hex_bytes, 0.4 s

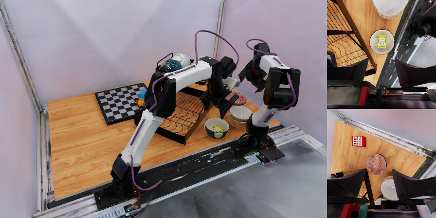R 445 604 1054, 22 74 64, 71 33 -62, 86. L 230 615 843, 32 91 26, 63 1 -78, 86. Camera 775, 0 58 81, 100 0 0

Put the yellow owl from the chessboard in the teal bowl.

done
